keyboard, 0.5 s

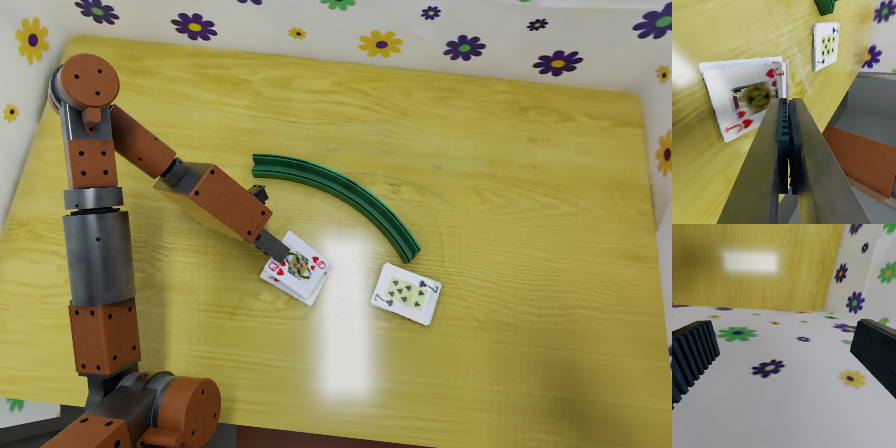R 429 235 102, -2 96 29, -2 -29 96, 88. L -74 595 145, 64 66 -39, 56 -75 -36, 1. Camera 664, 1 96 29, 100 -1 0

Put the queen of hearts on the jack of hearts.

L> a1 f2 s2 k1 q1 x1
